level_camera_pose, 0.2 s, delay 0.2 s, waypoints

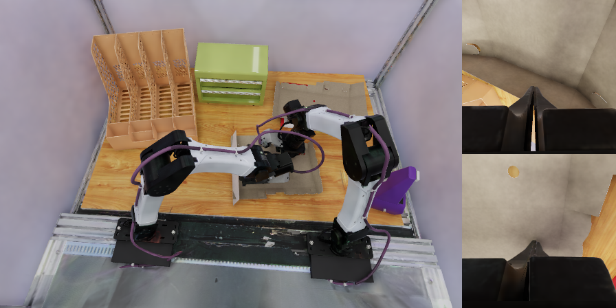R 227 877 501, -23 97 0, -3 -1 100, 0. L 44 836 412, 0 88 47, 5 47 -88, 0. Camera 895, 0 87 50, 100 0 0
R557719375477597500497499600000 L511709353500588547505547412000

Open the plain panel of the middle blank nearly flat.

R555722373475597497496502600000 L496710352498589546502546411000
